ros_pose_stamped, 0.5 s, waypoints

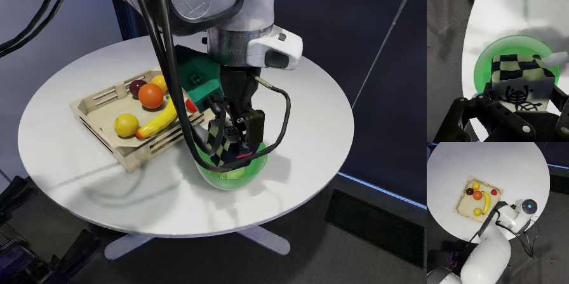R 556 -285 117, 0 0 -100, 52 85 0, 88. Camera 246 -438 444, 60 38 -70, 54 -84 1
pose: {position: {x: 0.5560, y: -0.2848, z: 0.1166}, orientation: {x: 0.270, y: 0.963, z: 0.000, w: 0.000}}
gripper: {position: 0.0878}

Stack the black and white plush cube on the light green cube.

pose: {position: {x: 0.5480, y: -0.2801, z: 0.1640}, orientation: {x: 0.270, y: 0.963, z: 0.000, w: 0.001}}
